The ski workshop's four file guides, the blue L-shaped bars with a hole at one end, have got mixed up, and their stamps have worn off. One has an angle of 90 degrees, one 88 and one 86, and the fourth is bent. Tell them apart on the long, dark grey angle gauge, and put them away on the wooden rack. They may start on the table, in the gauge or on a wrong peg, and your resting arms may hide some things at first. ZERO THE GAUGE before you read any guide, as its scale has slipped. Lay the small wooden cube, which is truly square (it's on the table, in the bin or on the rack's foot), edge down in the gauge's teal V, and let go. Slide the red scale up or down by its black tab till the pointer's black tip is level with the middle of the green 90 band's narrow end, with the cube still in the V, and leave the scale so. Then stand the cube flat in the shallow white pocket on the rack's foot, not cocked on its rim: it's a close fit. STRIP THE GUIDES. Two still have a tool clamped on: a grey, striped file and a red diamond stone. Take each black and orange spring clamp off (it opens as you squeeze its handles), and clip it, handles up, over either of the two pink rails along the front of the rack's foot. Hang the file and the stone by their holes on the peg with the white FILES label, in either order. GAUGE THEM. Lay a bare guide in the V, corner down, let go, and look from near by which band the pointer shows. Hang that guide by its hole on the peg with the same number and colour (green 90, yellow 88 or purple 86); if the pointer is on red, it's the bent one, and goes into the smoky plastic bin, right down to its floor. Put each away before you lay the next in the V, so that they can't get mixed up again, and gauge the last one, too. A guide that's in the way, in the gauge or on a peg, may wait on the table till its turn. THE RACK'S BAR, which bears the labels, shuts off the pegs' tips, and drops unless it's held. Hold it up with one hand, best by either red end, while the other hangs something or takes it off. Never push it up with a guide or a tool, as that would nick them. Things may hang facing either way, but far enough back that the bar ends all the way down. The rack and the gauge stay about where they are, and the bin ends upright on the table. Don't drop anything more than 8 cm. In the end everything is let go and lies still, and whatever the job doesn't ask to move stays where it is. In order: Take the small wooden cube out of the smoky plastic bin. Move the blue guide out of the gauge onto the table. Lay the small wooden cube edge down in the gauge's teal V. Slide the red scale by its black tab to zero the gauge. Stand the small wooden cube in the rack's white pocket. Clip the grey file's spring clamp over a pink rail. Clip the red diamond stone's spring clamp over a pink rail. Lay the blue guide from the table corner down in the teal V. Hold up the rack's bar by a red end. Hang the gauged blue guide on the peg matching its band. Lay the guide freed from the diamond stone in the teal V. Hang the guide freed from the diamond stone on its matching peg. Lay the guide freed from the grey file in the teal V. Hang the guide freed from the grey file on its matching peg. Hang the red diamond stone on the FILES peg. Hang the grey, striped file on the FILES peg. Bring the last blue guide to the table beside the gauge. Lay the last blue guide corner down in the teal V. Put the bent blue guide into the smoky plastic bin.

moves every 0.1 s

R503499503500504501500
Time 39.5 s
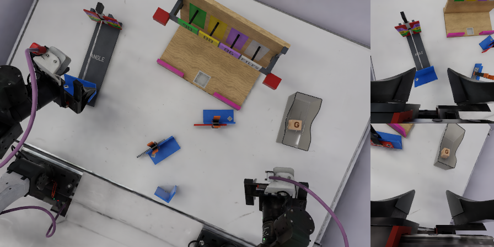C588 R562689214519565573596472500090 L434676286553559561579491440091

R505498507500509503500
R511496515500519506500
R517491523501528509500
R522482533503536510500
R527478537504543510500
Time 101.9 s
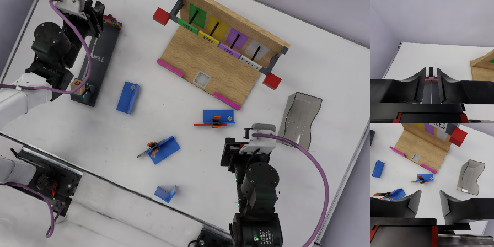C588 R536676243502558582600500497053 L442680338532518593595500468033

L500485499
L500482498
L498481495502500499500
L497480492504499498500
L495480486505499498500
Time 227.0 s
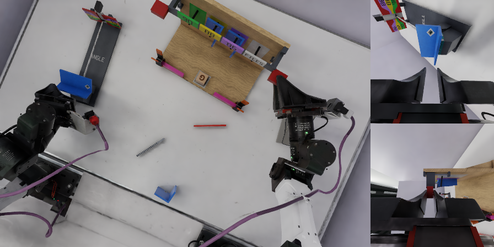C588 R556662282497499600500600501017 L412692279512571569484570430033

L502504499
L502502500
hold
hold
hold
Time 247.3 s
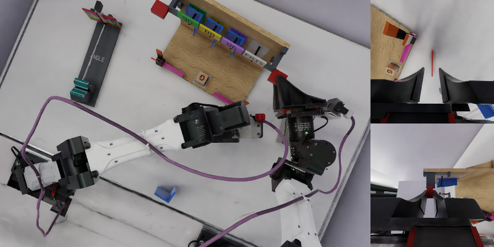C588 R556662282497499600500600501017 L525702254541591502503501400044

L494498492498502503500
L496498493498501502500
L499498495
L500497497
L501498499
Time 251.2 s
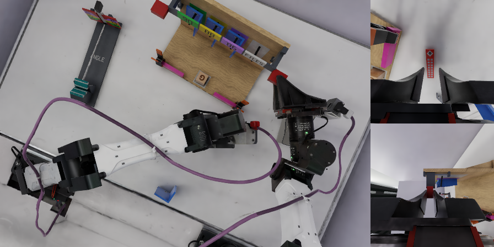C588 R556662282497499600500600501017 L523711250538593499501499400044

L501495500
L501496500
L501496500
L501496499
L501496499
L501496499
L501497499
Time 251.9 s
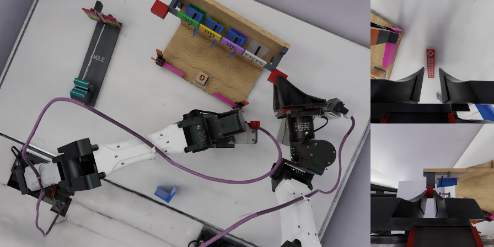C588 R556662282497499600500600501017 L523711250538593500501499400044

L501498499
hold
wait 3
L500504501
L500507502
L500511502
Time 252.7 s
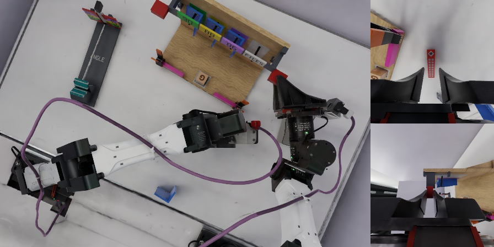C588 R556662282497499600500600501017 L524710250539592500501500400044

L499516501
L498516500
L496516499
L494515499499500503500
L494514499499500503500
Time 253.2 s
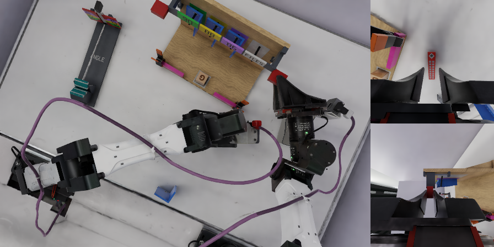C588 R556662282497499600500600501017 L525710251541591501501500400044

L493515499499500504500
L494512499499500503500
L496509500
L497509500
L498507500
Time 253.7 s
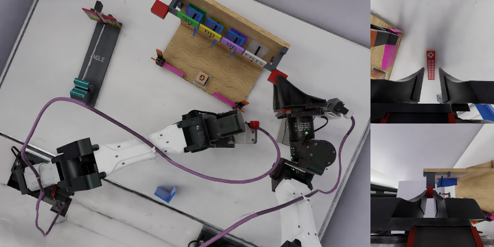C588 R556662282497499600500600501017 L524712250539592500501500400044

L499505500
L499505500
L499505500
L499505500
L499505500
L499504500
L499503500
hold
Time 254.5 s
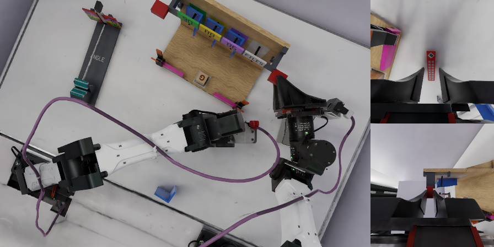C588 R556662282497499600500600501017 L524713250539592500501500400044

hold
hold
L500499500500500500460
L500500500500500500460
L500499500500500500470
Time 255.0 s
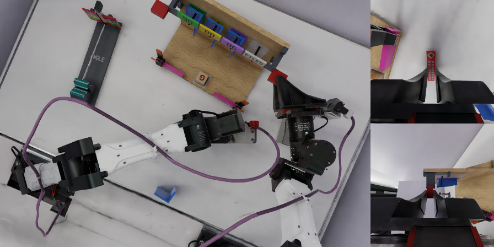C588 R556662282497499600500600501017 L524714250539592500501500400021

L500500500500500500480
L500500500500500500480
L500500500500500500480
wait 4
L500490500
L500480500
L499464500504497496490
L500449500508494491490
L500438501517489480490
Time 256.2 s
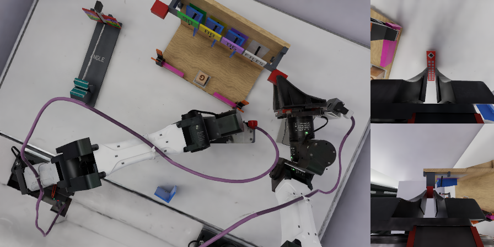C588 R556662282497499600500600501017 L521712251537593503503502400021

L501426501524484470490
L510420501529481460490
L523417505531478453490
L530424515530475450490
L528431524528471450490
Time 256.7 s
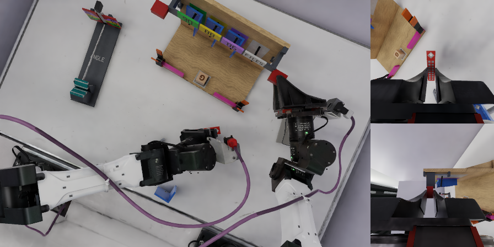C588 R556662282497499600500600501017 L517696249562570537524528407021

L528437534524469449490
L528437539521468447490
L530436544518467444490
L530441546515467443490
L528454548512468446490
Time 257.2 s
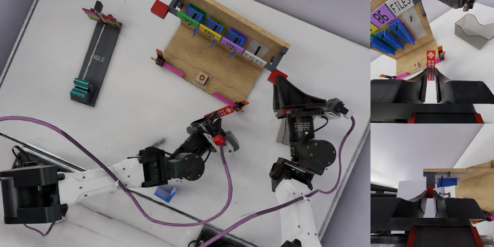C588 R556662282497499600500600501017 L526686262567523570565527429021

L524462550510470449490
L526461552508477458490
L527458554506484465490
L523459545504491475490
L521464536503495482490
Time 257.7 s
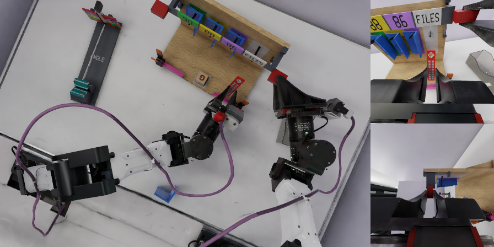C588 R556662282497499600500600501017 L535684281553497585585507447021

L517474522502498488490
L515481513501500491490
L513485507501501494490
L512486506501502494490
L511485507501502495490
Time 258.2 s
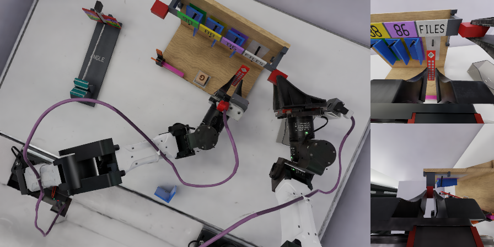C588 R556662282497499600500600501017 L538683286551494586586503449021

L510486507500502495490
L509486505500501495490
L508486502500501495490
L508487500500502495490
L507488499500502496490
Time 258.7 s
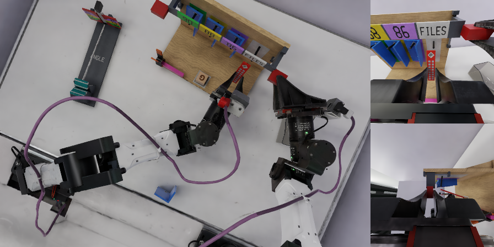C588 R556662282497499600500600501017 L538682288551494586586503449021

L507488499500502496490
L507487499500501495490
L506488500500501495490
L505490500500501496490
L503496499
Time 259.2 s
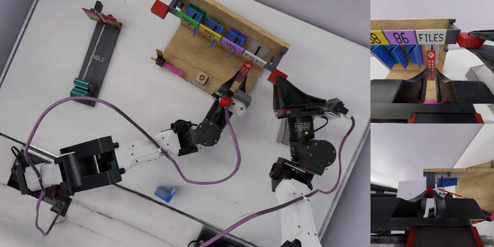C588 R556662282497499600500600501017 L540679288551492585586500449021

hold
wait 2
L500500501
L501501502
L501501503501499500490
L501502503
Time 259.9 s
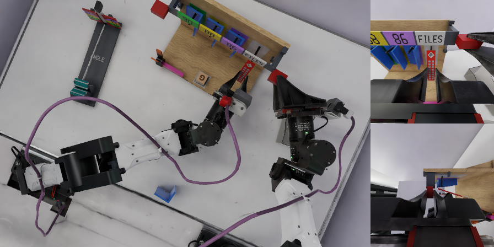C588 R556662282497499600500600501017 L541679288552492585586499448021

L500503504
L500502505
L500501506
L500500506
L499501506
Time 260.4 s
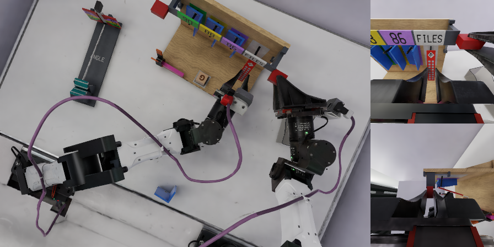C588 R556662282497499600500600501017 L542680289551491585586499449021

L499501505
L499501504
L500501503
L500502503
L499502503
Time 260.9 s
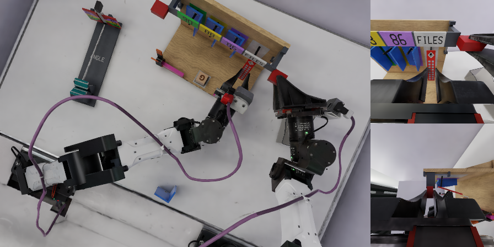C588 R556662282497499600500600501017 L542679290551491586586498449021

L499503503
L499502502
hold
hold
hold
hold
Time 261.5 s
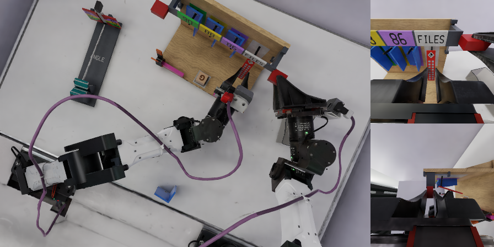C588 R556662282497499600500600501017 L542680290551491586586499449021

L501501501
L502501502
L503501504
L503500505
L505501508501500499490
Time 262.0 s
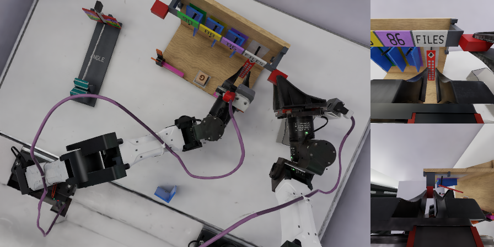C588 R556662282497499600500600501017 L543680291551491586586500449021

L506502511
L508502513502500499490
L508503514
L508502513502501499490
L507502513
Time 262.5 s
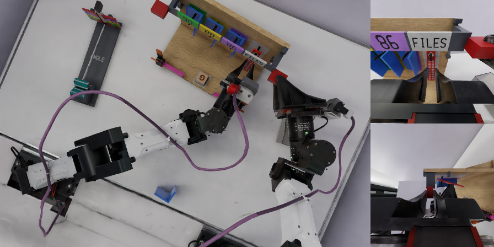C588 R556662282497499600500600501017 L546681297550489586586499449021

L505501508
L503501504
hold
hold
hold
L500500500501500500514
